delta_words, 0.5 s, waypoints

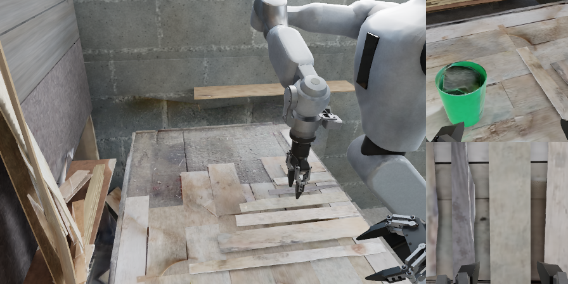R 239 599 784, 0 100 1, 14 1 -99, 56. L 278 485 435, -80 58 17, 18 -3 98, 90. Camera 639, 0 49 87, 100 -1 0

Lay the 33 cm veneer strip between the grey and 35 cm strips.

R left 3 up 79 away 40 tipaway 0 open 34 L left 1 up 1
